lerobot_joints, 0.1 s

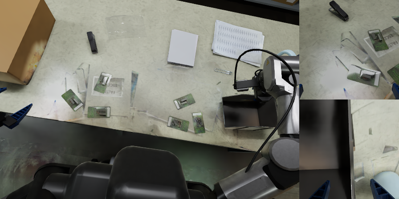R joints -116 -75 109 -54 78 -89 -6, 461 -496 146, 4 -29 -96, 99 13 0, 47. L joints 45 59 89 -121 -56 -80 -67, 245 414 243, 75 -31 -59, -38 -93 1, 101. Camera 144 16 846, 28 -6 -96, 15 -98 11
{"right_j1.pos": -116.0, "right_j2.pos": -74.5, "right_j3.pos": 109.3, "right_j4.pos": -53.8, "right_j5.pos": 77.7, "right_j6.pos": -89.3, "right_j7.pos": -5.9, "right_grip.pos": 47, "left_j1.pos": 45.4, "left_j2.pos": 59.4, "left_j3.pos": 89.4, "left_j4.pos": -121.5, "left_j5.pos": -55.5, "left_j6.pos": -80.0, "left_j7.pos": -67.4, "left_grip.pos": 100}

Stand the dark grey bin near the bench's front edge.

{"right_j1.pos": -114.8, "right_j2.pos": -74.0, "right_j3.pos": 109.4, "right_j4.pos": -52.2, "right_j5.pos": 77.4, "right_j6.pos": -88.3, "right_j7.pos": -7.0, "right_grip.pos": 46, "left_j1.pos": 45.4, "left_j2.pos": 59.4, "left_j3.pos": 89.4, "left_j4.pos": -121.5, "left_j5.pos": -55.5, "left_j6.pos": -80.0, "left_j7.pos": -67.4, "left_grip.pos": 100}
